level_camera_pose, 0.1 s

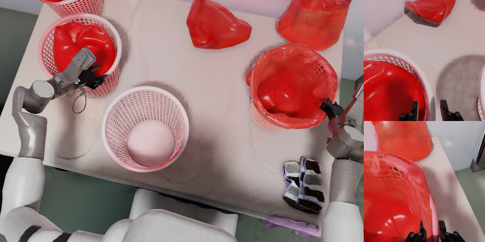R 509 1082 380, 21 67 71, 89 18 -43, 18. L -277 1044 475, 49 67 56, 64 17 -75, 34. Camera 1355, 0 96 28, 100 0 0
R627770345521567571589518457018 L431761369549567556564517425034

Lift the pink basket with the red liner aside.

R627771345521567571589518457000 L431761369549567556563517425035
